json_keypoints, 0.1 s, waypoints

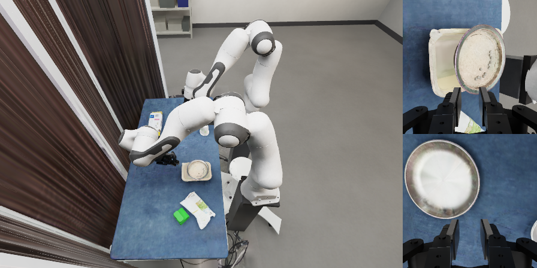R 434 -219 143, 19 14 -97, -94 -25 -22, 22. L 453 190 182, -64 -8 -77, -76 -7 64, 19. Camera 265 714 1116, 5 -62 -78, -100 -7 -1
{"right": {"points": [411.7, -236.6, 259.5, 454.2, -214.1, 147.6, 414.8, -224.7, 138.4]}, "left": {"points": [529.3, 199.2, 273.6, 438.0, 188.4, 194.0, 467.7, 191.0, 169.1]}}

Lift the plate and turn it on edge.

{"right": {"points": [411.0, -307.3, 220.4, 465.1, -260.7, 121.8, 430.6, -276.5, 104.2]}, "left": {"points": [529.8, 198.6, 273.3, 438.3, 187.8, 193.9, 468.0, 190.3, 168.9]}}
